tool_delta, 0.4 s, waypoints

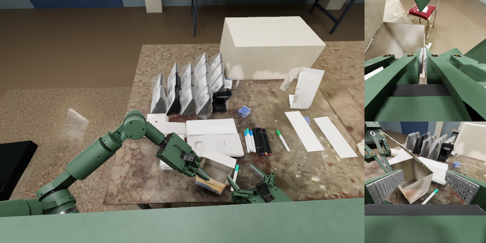R 198 604 219, -30 49 82, 92 -9 39, 85. L 83 656 218, 68 67 -29, -39 -1 -92, 2. Base. Head -2 54. Camera 789, -1 81 59, 100 1 0

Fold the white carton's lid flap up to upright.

R476454486520521473500 L500500500500500500498 B500500500 E501499
